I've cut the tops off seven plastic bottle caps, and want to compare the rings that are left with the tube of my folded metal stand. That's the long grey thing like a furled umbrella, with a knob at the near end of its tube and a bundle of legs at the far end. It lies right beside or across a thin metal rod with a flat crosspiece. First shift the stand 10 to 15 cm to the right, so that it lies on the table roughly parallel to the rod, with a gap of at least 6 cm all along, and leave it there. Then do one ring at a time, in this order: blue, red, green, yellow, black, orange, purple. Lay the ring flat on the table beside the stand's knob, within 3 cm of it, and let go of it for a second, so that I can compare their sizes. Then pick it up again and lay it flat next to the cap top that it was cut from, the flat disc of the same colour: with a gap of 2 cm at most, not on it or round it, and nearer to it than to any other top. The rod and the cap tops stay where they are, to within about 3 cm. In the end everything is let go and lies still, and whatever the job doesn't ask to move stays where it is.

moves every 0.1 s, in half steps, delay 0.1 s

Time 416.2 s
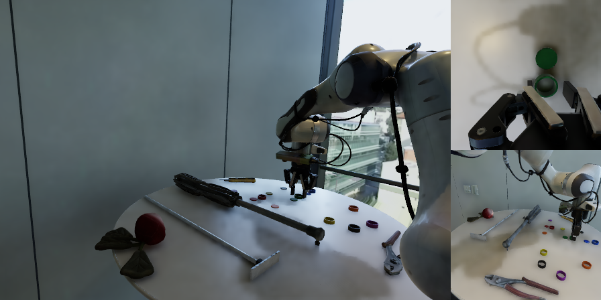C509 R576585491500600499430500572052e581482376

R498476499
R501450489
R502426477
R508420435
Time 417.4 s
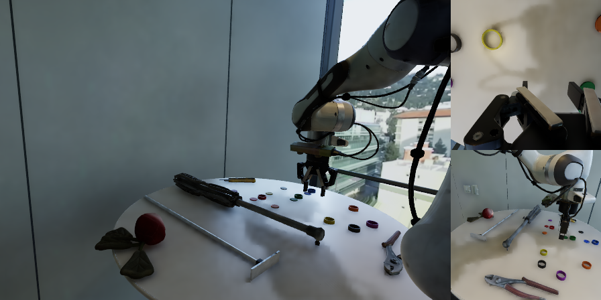C509 R582572456498600498430500571062e589465345

R523508347504502495500
R517518387504502495500
R516526419504502495500
R514522451504502495500
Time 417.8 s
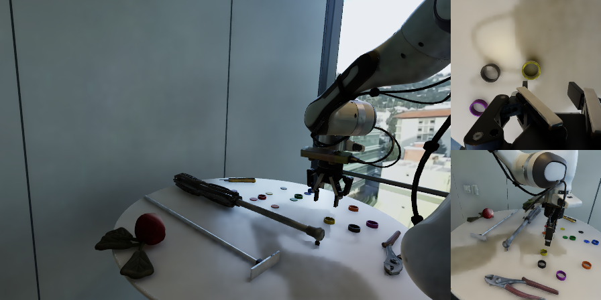C509 R583574439498600498429499571062e593462330

R514518471504502495500
R512508484503504495500
R512502488503502495500
R511498490503502495500
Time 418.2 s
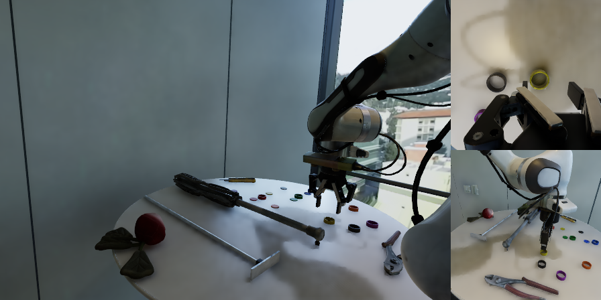C509 R583577437497600499429499571062e594462328

R511498490503502495500
R512498488503502495500
R512498488503502495500
R510498489503502495500
R506496492
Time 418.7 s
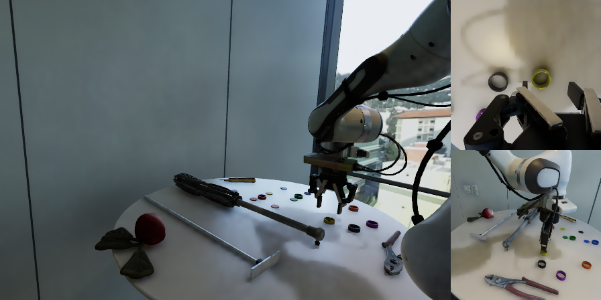C509 R584577436499600500430499571062e594462327

R503496495
hold
hold
hold
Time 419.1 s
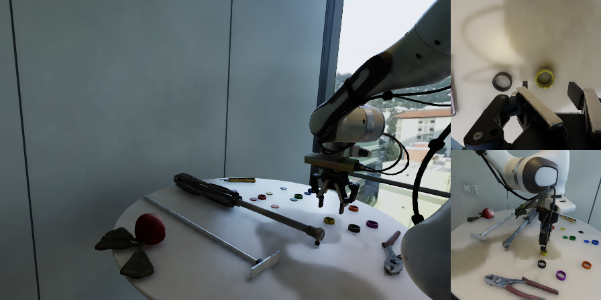C509 R585576435500600501430499571062e594462325

R498502504
R498502504
R498502504
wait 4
R499510502
R499516502
R499530502
R500540500
R501544498
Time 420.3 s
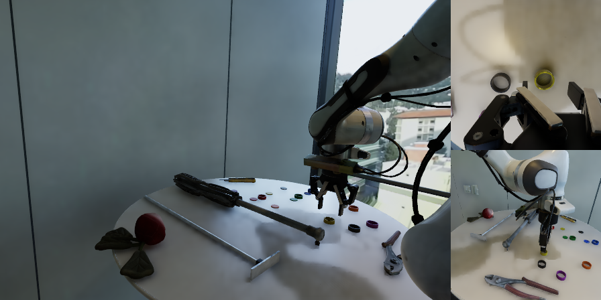C509 R585579435500600501430500571062e594462327

R501542498
R501532498
R501520498
R501510498
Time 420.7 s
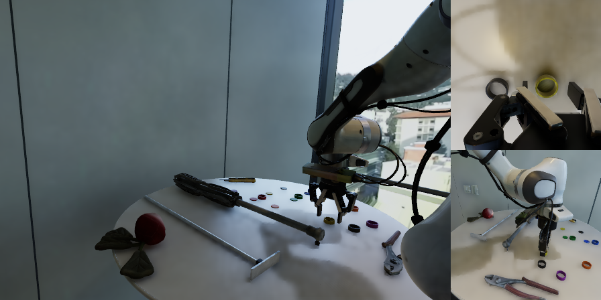C509 R584585435501600500430500571062e593462330

R501504498
R501502498499502502460
R501502498499502502460
R501502498499502502460
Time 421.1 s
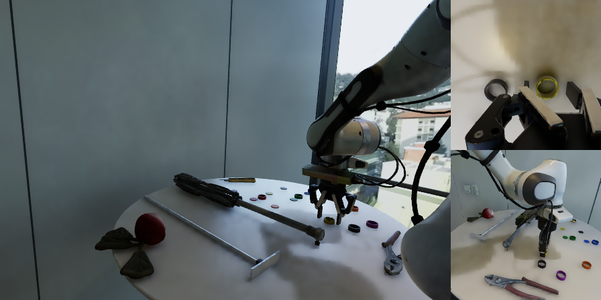C509 R584585435501600500430500571048e593462330

R501502498499502502460
R501502498499502502462
R499500497499500502467
R499488497499500502467
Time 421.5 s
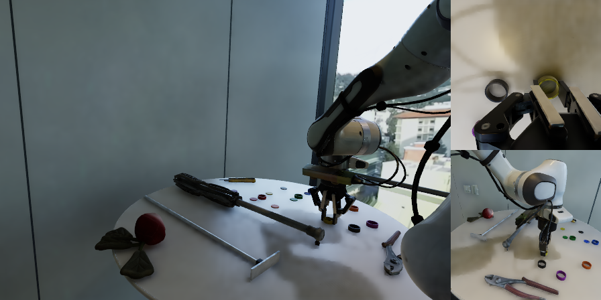C509 R585585435501600500430500571033e593462330

R498474499499500502467
R495444491
R491416482
R474402451
R459400421
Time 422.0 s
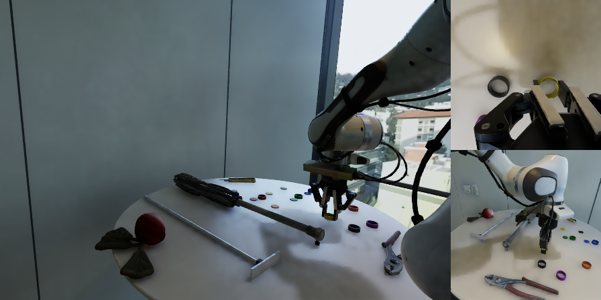C509 R584579435500600501430499572033e594462325

R445424391
R438448368
R444472368
R452484376
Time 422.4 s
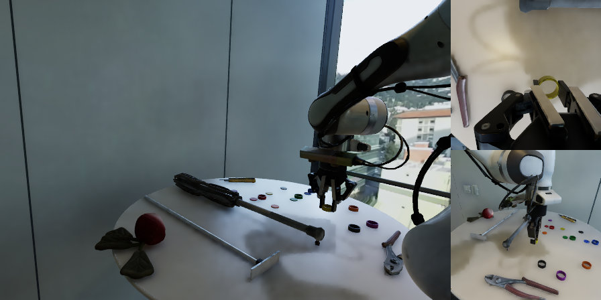C509 R576570421500600500430500572033e597463311

R469488406
R479490431
R488490455
R494490471
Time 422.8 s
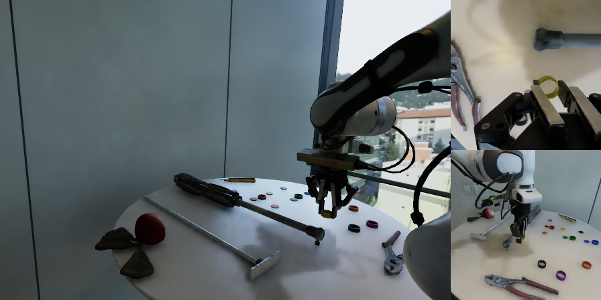C509 R572570411500600501430499571033e600466300

R495490478
R495490482
R494490484
R494490484
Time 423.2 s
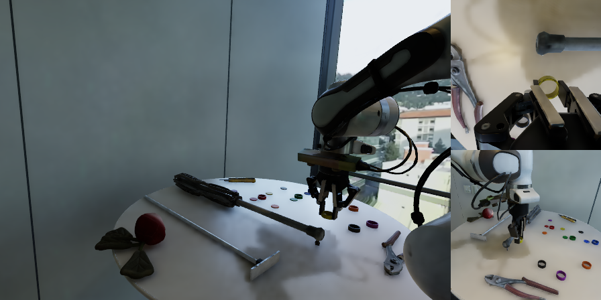C509 R572570410500600501430499571033e600467298

R497490488
R497492492
R499494497
hold
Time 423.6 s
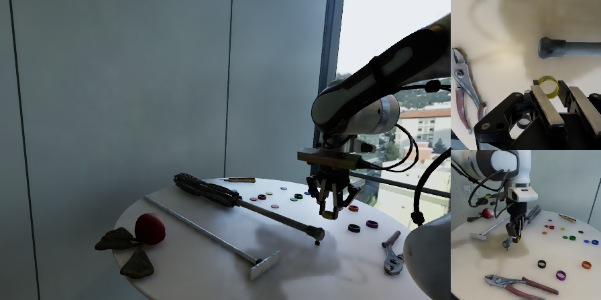C509 R571568408500600500430500571033e600467297

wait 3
R501510503
R501518503
R501540503
R501560503
R499574506
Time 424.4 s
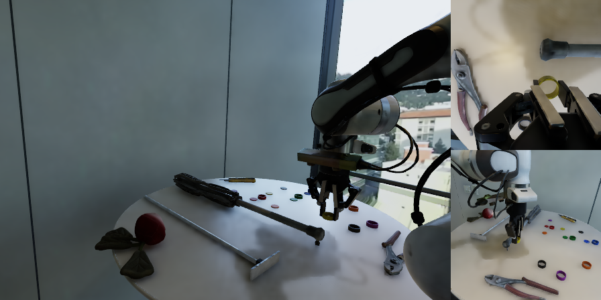C509 R571571407500600499430501571033e600467298

R500580509
R500572509
R498564508
R498546508
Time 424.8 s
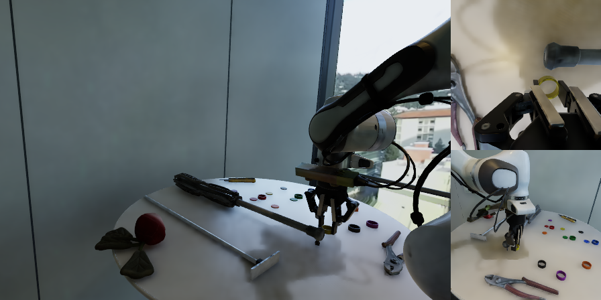C509 R571581407500600498430502571033e599465302

R497532507
R498520508
R498514508
R498512510506500501540
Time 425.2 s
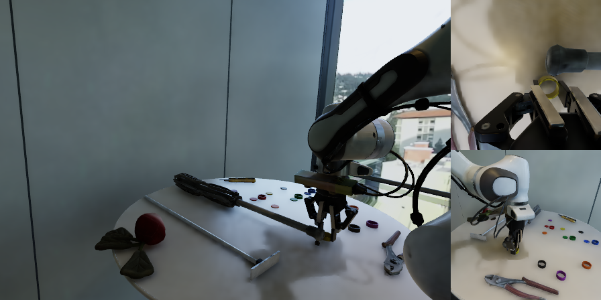C509 R571584406500600498430502572033e598465304

R498512510506500501540
R498510510506500501540
R498510508504500500534
R499510506504500500525
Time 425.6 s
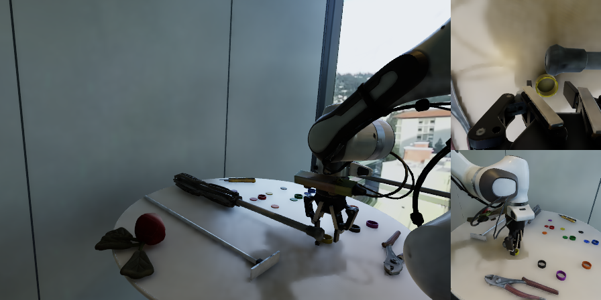C509 R570584407500600499430501572060e598465304

R500506504503500499516
R501504503501500498506
hold
hold
